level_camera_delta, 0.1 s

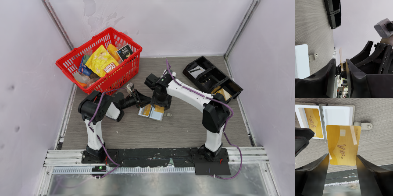R 47 828 420, 3 98 21, 96 3 -26, 53. L -11 839 476, 91 4 41, 4 -100 0, 19. Camera 952, -3 86 50, 100 3 0

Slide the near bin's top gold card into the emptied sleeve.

R497496506505505495495 L500503500499500500501
